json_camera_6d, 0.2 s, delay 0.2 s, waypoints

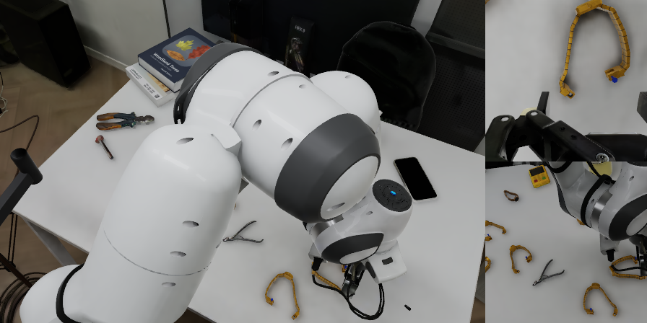R 253 267 960, 0 62 79, 43 -71 56, 89. Camera 962, 0 -62 -79
{"arm": {"position": [0.253, 0.267, 0.960], "rotation": [-0.902, -0.340, 0.265, 0.431, -0.711, 0.556], "gripper": 0.089}}

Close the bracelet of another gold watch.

{"arm": {"position": [0.253, 0.277, 0.976], "rotation": [-0.899, -0.344, 0.270, 0.437, -0.707, 0.556], "gripper": 0.088}}
